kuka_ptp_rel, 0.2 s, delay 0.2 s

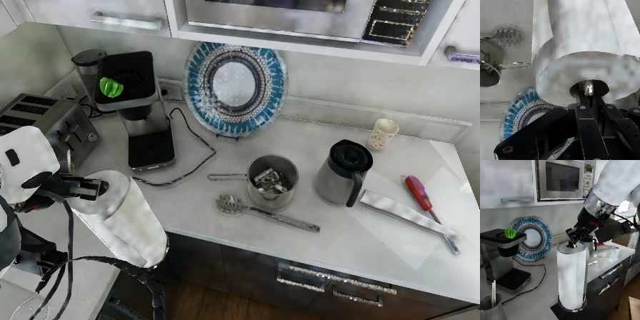R joints 8 -30 16 -122 -22 115 56, 474 135 379, 50 -27 -82, 46 89 -1, 9. Camera 132 -73 798, 62 -15 -77, -23 -97 0

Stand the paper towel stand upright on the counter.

PTP_REL {A1 1.12, A2 1.89, A3 0.75, A4 1.44, A5 0.51, A6 1.53, A7 -2.11}
GRIP(0.0)
